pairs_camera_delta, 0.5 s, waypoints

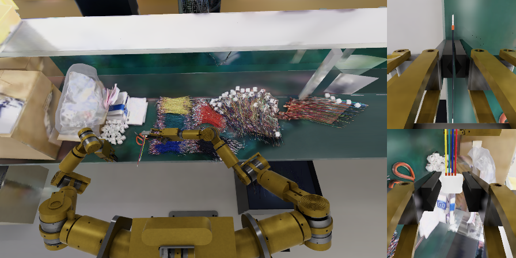R -267 34 1154, -90 2 43, -40 -43 -81, 28. L -490 191 1276, 2 45 89, 0 -89 45, 3. Camera 1226, -2 -46 -89

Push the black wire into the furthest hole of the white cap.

R: position x=-2 y=+2 z=-4 rotation rx=-0.4 ry=-0.3 rz=-0.1 grip=-28 | L: position x=-1 y=-14 z=-29 rotation rx=+0.0 ry=-0.1 rz=+0.0 grip=-2
